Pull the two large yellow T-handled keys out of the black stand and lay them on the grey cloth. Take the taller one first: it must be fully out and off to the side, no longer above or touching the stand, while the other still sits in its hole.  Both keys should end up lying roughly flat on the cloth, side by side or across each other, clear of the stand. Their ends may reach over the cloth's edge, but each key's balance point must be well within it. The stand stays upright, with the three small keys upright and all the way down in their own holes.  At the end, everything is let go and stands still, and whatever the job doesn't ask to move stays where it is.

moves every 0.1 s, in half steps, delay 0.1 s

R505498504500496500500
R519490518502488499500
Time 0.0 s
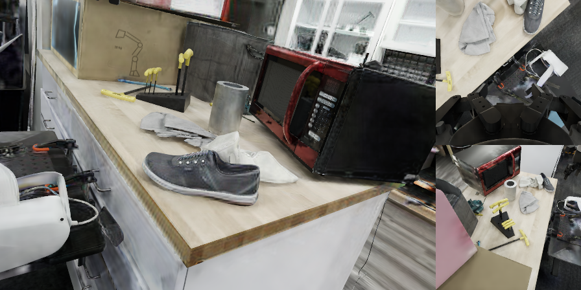C521 R439504414498600501490501401085

R539482541504472499500
R565472569507454500500
R590464603511436498500
R611462638513420498500
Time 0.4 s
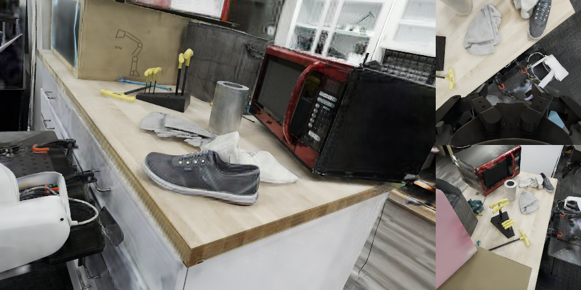C521 R444502418498600502499502400085

R627466673515406497500
R636474705517394496500
R638488735518384495500
R604496688516408494500
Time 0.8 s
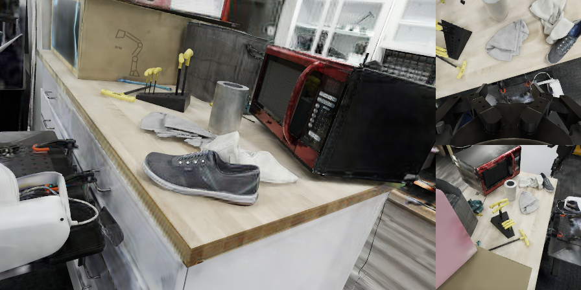C521 R458498436497600507536508407085

R597512707516404494500
R586526724517402493500
R580542750519394492500
R559538704516416494500
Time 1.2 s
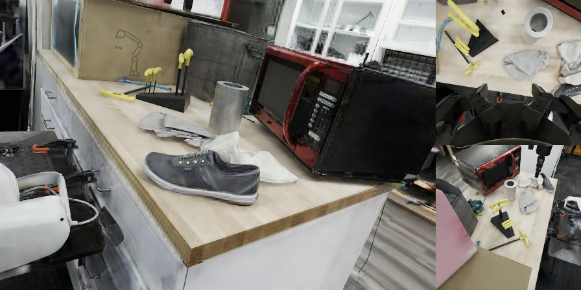C521 R471498462496599513570512430085

R547550711516416494500
R534560710516418494500
R523568715516416494500
R514572705516420494500
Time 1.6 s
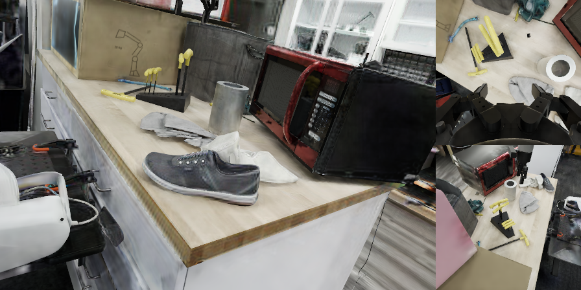C521 R479504491492598518593514465085

R503568678514432496500
R499554635511448495500
R497538589508466497500
R497524553503480498500
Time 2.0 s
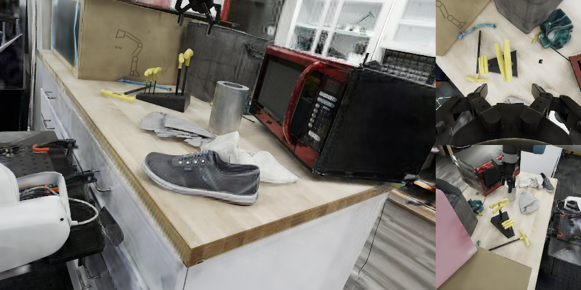C521 R479512511489597521599513492085

R496514527502490499500
R497508514
R497506507
R498504504
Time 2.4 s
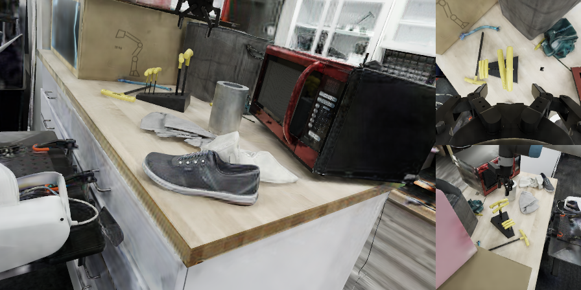C521 R479513514489597521599512496085

R499504503
hold
hold
hold
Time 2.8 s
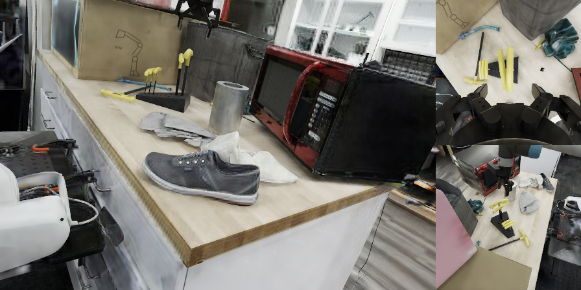C521 R479513514489597521599512496085

hold
hold
R501504509500500500460
R501508519500500500460
R501516526500500500460
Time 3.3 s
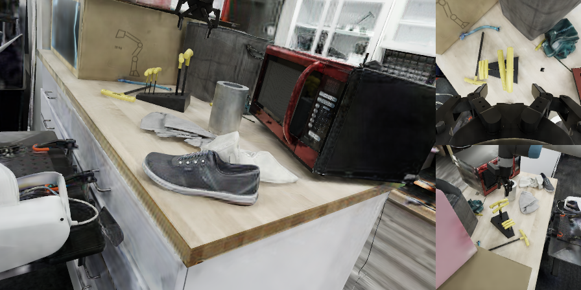C521 R479514514489597521599512496085

R499522532
R499526532500500500461
R498530530500502500477
R498534526500502500490
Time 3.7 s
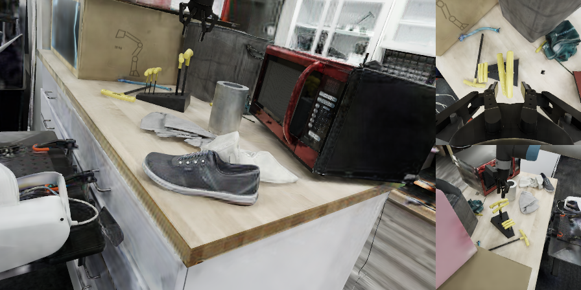C521 R479516518489597521599512497045

R497538524500502500491
R496540519
R496544515
R494546513
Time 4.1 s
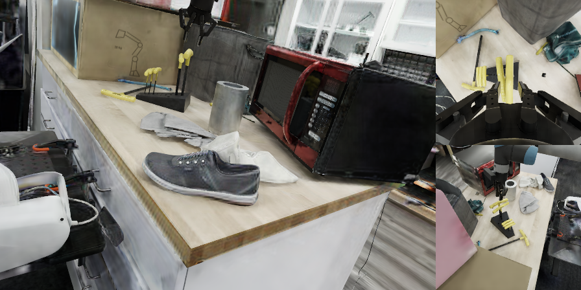C521 R479520521489597522599512496036

R495548511
R494546509
R494542506
R496536505
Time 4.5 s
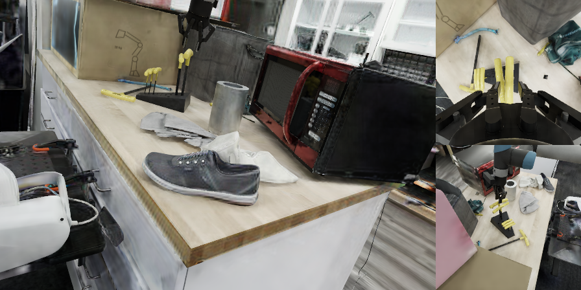C521 R478525523489597522599512496036

R495530503
R497522502
R497516499
R497510499498500501464
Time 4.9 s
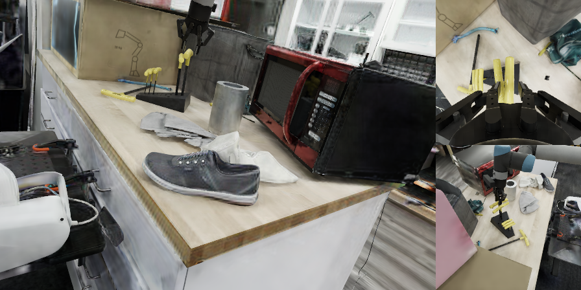C521 R478527523489597522599512496036

R499508498498500501464
R498506497498500501464
R498504497
R499502498498500501475
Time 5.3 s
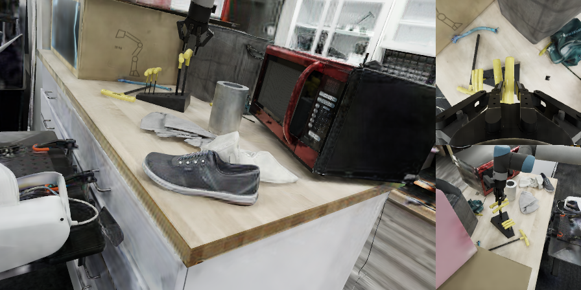C521 R478528523489597522599512496019

R499502498498500501481
R499496498498500501481
R499490498498500501481
R499480498
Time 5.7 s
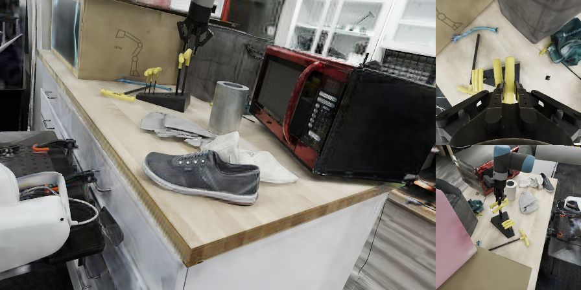C521 R478528523489597521599512496019

R499470498
R500460500
R500454500
R501450502
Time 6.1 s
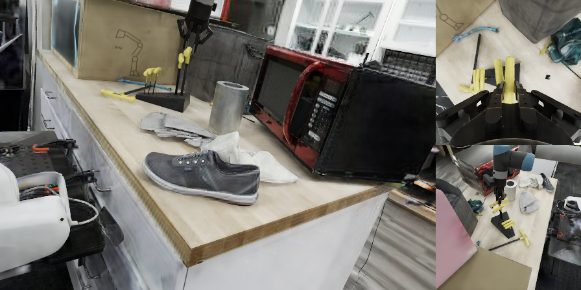C521 R478525523488597520599513496019

R503450501
R503450501
R503450501
R502450499502500492490
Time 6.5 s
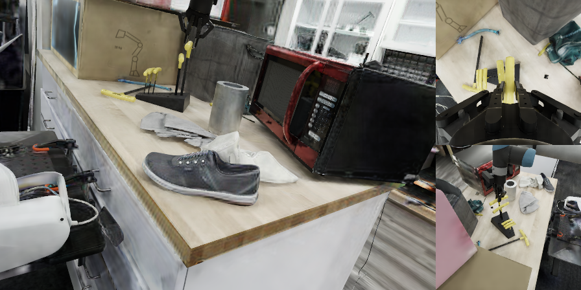C521 R478521523488597520599513496019

R503452501501500487490
R503452501500500478490
R503450501501500473490
R504448499499500467490
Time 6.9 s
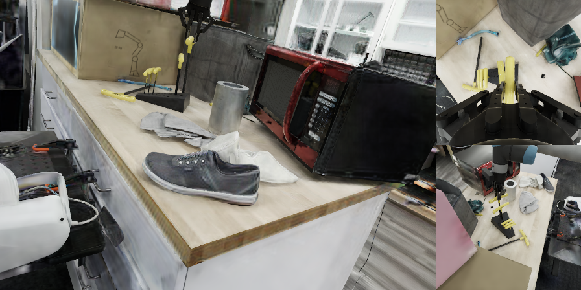C521 R478516523492598520600509496019

R503448498500500464490
R502458499500500471490
R502468499500502478490
R499476498501502487490
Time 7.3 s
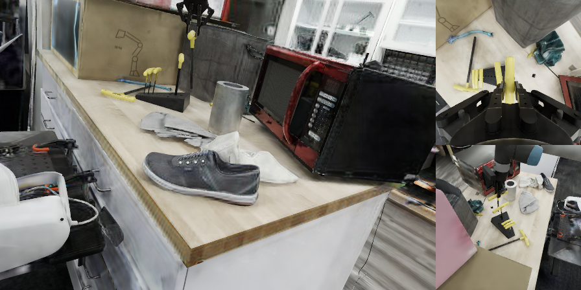C521 R479511523506598520600495496019

R499482498502502492490
R499486498
R499488498
R499490498
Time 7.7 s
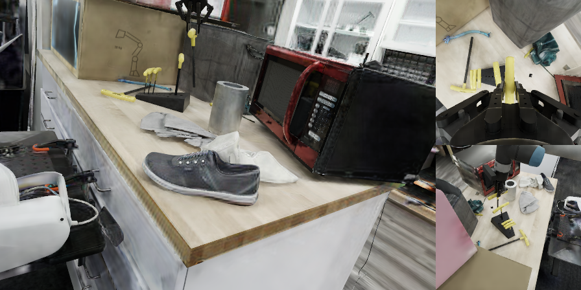C521 R479510523509598520600492496019

R499492498
R500496500
R500498500
hold
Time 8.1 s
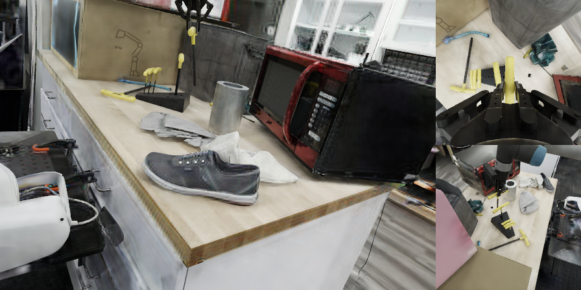C521 R478509523510597520599491495019

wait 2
R501500494
R502498477498502497490
R499494452495506489490
R496492418494512480490
R493490385491518472490
R488490352491522465490
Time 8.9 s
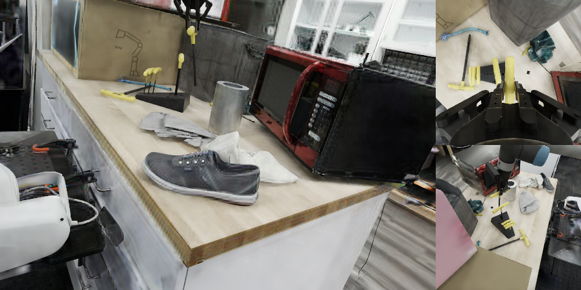C521 R478508517515597518599486493019

R479494324489528459490
R469500302489530455490
R460506284488534453490
R451514278491534453490
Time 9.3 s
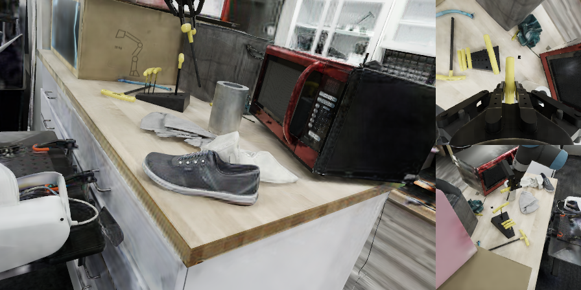C521 R475507496533594511594469483019

R443522278491534453490
R441526289493532457490
R443530310493530461490
R448528340495526467490
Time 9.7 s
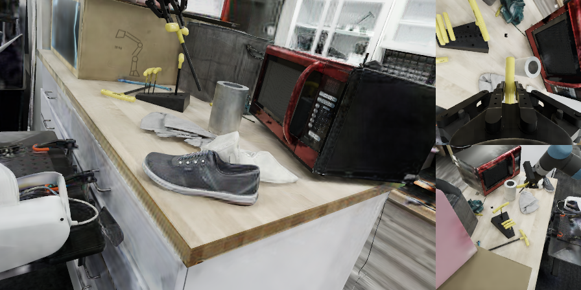C521 R469509473549587503584453474019

R461524380496520476490
R474518421497512485490
R485512452499508491490
R493508476
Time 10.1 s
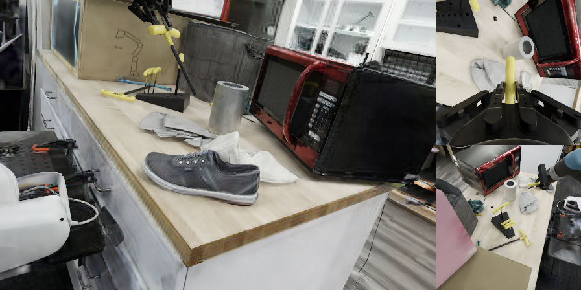C521 R463512457559581497576444468019

R498504487
R500504493
R501502494
R502502496
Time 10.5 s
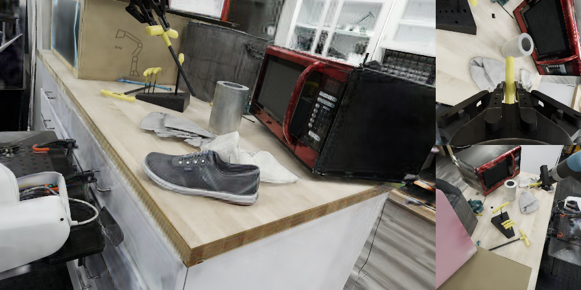C521 R463512456560580496575443467019

hold
hold
hold
hold
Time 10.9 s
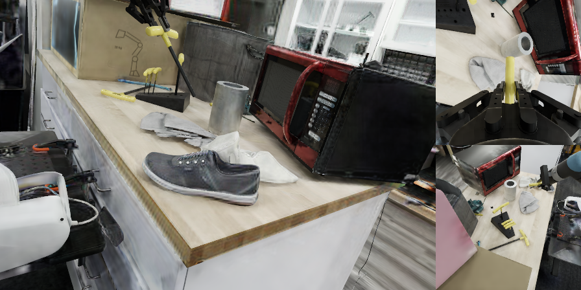C521 R463512455560580496575443466019

hold
R498512501498498497490
R498524501497494492490
R498536501497492488490
R499538503496492486490
R499544503494492484490
R499546503494490484490
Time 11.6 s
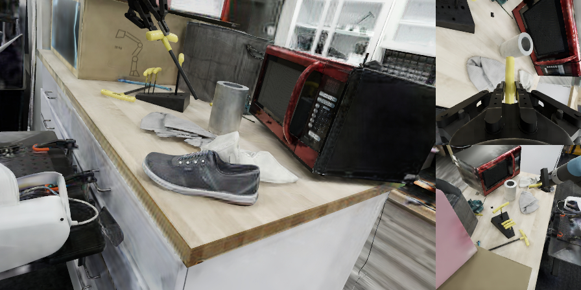C521 R464516455564577497572438469019

R498548501493490483490
R498546501494490484490
R498546501494490484482
R497546502494490484482
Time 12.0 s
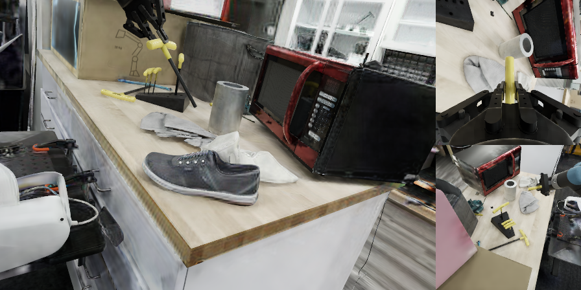C521 R464521455569573497569434472018

R497548502494490484482
R497546502494492484490
R497546502494492484490
R497548502494492484490
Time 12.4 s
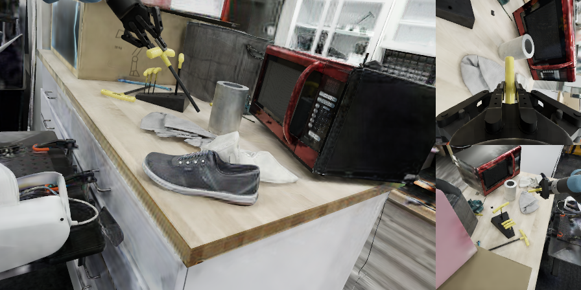C521 R464526455573568498566428476018

R498548501494492484490
R498546501496492486490
R498546501496492486490
R497546502496492486490
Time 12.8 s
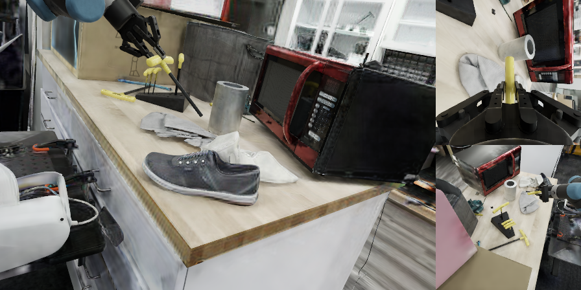C521 R464532455578562500561423480018

R497548502494492484490
R497546502494492487490
R497546502494492487490
R497548502494492487490
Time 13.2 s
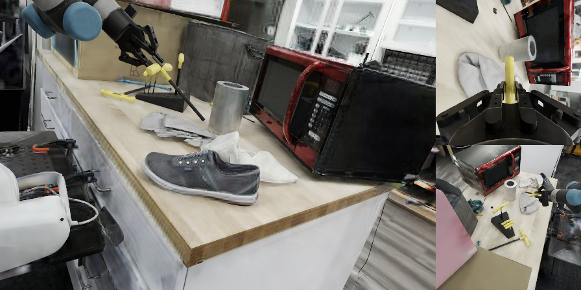C521 R464537455582558501557420483018

R497548502494492487490
R497546502494492487490
R497546502495492489490
R497546502497492488490
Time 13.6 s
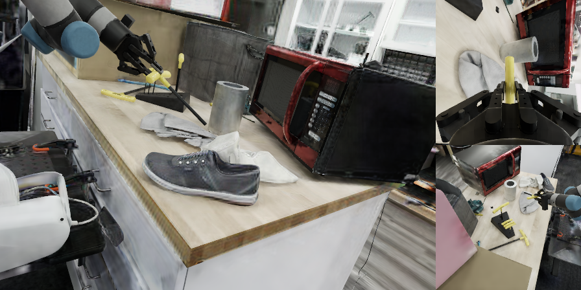C521 R464542455584554502553417486018

R498548501497492488490
R498546501497494488490
R498546501495494489490
R497548502495494489490
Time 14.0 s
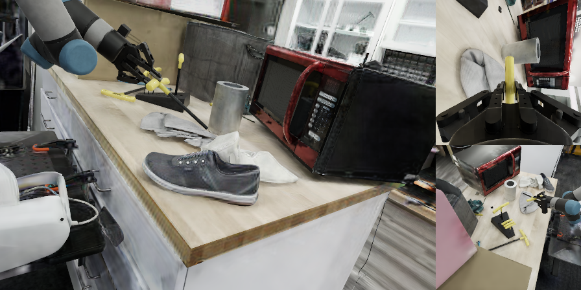C521 R464548455587549504549413488018

R497548502495494489490
R497546502496494491490
R497546502496494491490
R497548502497494492490
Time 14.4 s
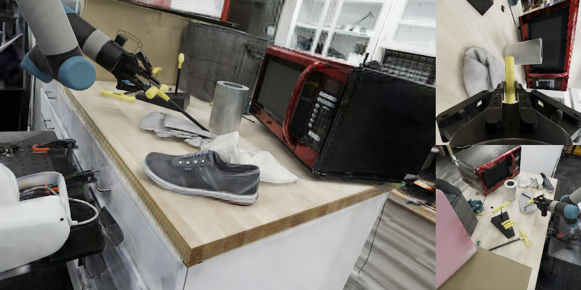C521 R464553455589545505545411491018

R497550502496494493490
R497548502497494495490
R497544502497496495490
R497542502
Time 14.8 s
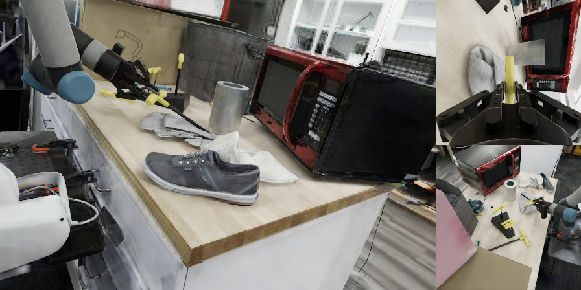C521 R464557455591542506542410492018

R497534502
R497530502
R497522502
R497516502
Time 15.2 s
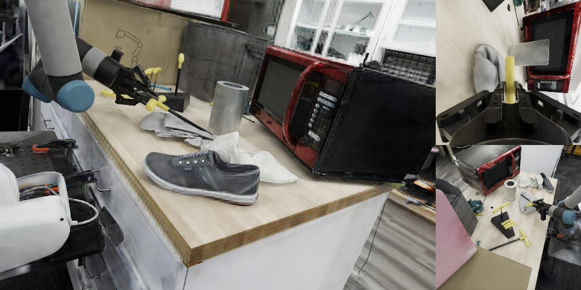C521 R464561455591541506541409492018

R497510502497498502514
R497508502498498504511
R494504502499498503511
R491500501499500503511
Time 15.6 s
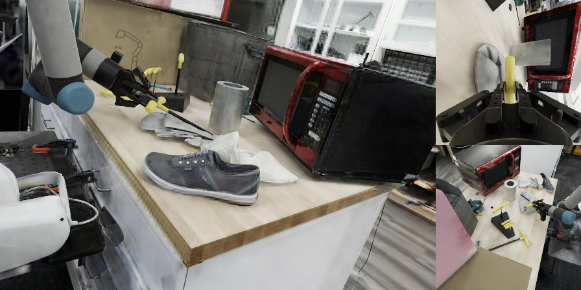C521 R464562455591541506541409493019

R484492501500500500509
R478484500
R471480500
R466476499
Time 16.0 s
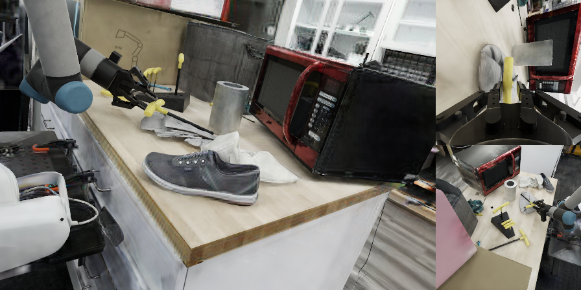C521 R461562455591542506542410494029

R467476498500500514500
R472476497498500530500
R474474498498500544500
R476470497498500554500
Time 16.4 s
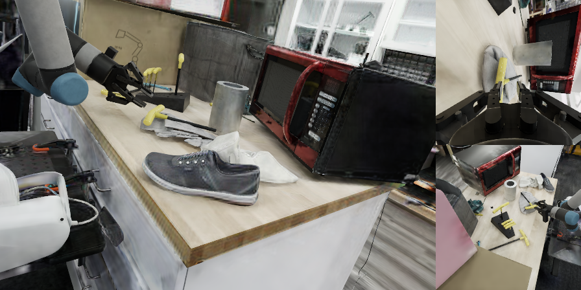C521 R458560455587549506549413495029

R479464494497502557505
R482458495498502559505
R487460494499502546505
R491456497499502542508
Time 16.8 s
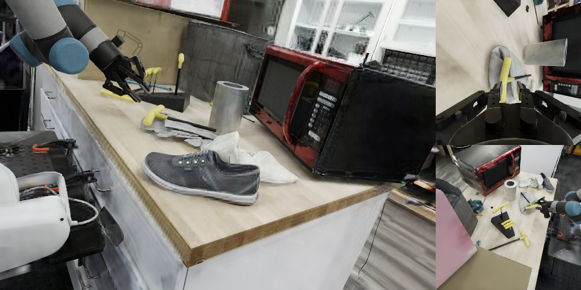C521 R455557455573568505568427497033

R491452497499502539505
R494450499500502536500
R494446499500502536505
R497444499500502536500
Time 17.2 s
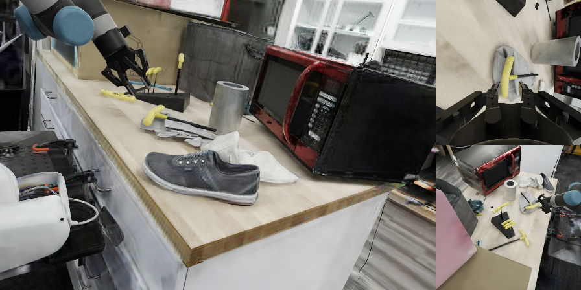C521 R454553455561579504580439497037

R497446499501502533500
R497444499499502532500
R497442499501502531500
R500444500499502527500
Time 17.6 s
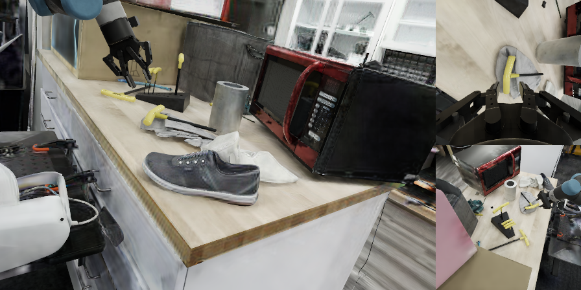C521 R453549455550587503587450497039

R500442500501500526505
R502442499501500526505
R502444499499500524505
R503454501501500519505
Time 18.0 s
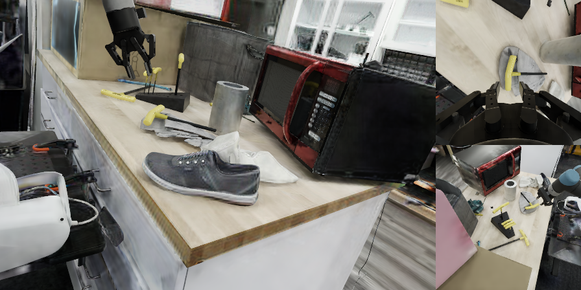C521 R453543454537593502593463498042

R503466501501502512500
R503474501
R503482501
R504486499
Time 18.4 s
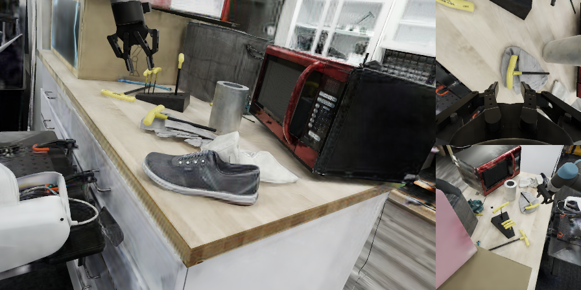C521 R452540454532595502595468498044

R504486499
R504488499
R503490501
R503494501
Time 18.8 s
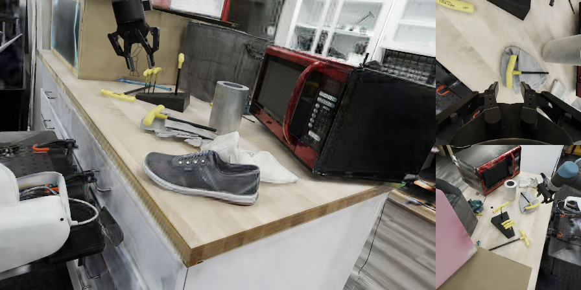C521 R453539454532595502595468497044

hold
hold
hold
hold
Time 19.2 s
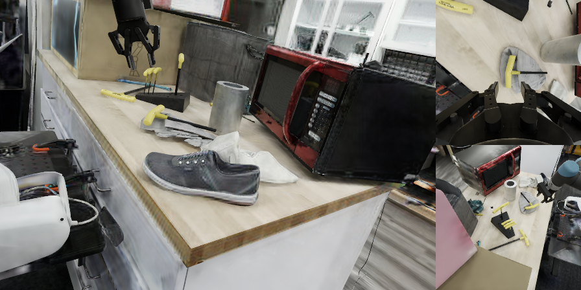C521 R453538455533594502594467497044

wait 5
R502500506
R510494522501496504500
R522482550504494509500
R535468582506492516500
R548456615507490522500
R559448643509488528500
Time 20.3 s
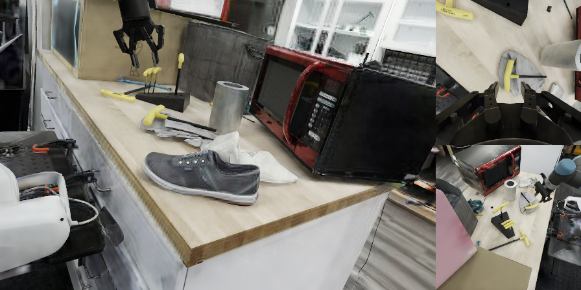C521 R456536461529596504596471498044

R565444666511486534500
R568444681513486537500
R566446689512484540500
R561452692512486540500
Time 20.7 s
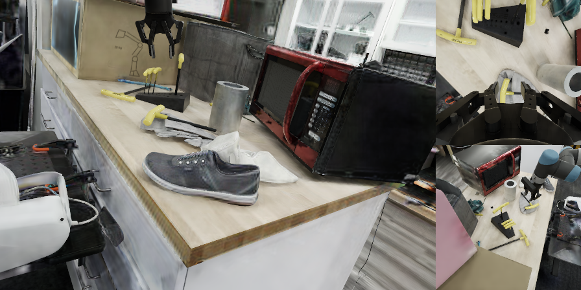C521 R464529481515598510599485503044

R555458687512486540500
R545466676514488539500
R536474659512490536500
R526482636511490531500
